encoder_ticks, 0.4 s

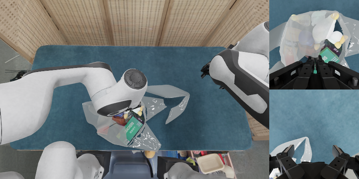R joints 10 -16 -18 -140 -6 124 -18, 440 -324 271, 0 0 -100, -52 -85 0, 85. L joints 95 28 -126 -156 34 126 -113, 301 65 176, -5 12 -99, 15 -98 -13, 2. Camera 139 16 881, 35 2 -94, 8 -100 1
2156,1864,1841,453,1979,3464,1838,85,3123,2368,619,276,2430,3482,766,2

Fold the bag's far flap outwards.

2156,1864,1841,453,1979,3464,1838,85,3113,2381,734,361,2449,3497,879,0
